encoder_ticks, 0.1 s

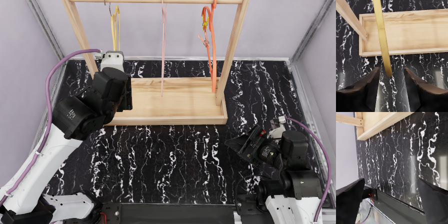R joints -2 16 31 -48 -31 45, 150 -199 179, 74 50 -46, -9 -60 -79, 86. L joints -43 71 93 -60 -31 -21, 268 160 351, 85 -8 -52, -10 -99 -1, 42. Camera -182 40 960, 53 -3 -85, -7 -100 -1
2027,2231,2404,1501,1690,2563,86,1553,2856,3110,1365,1693,1805,42

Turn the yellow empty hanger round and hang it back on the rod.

2027,2231,2404,1501,1690,2563,86,1590,2915,3153,1358,1690,1795,36
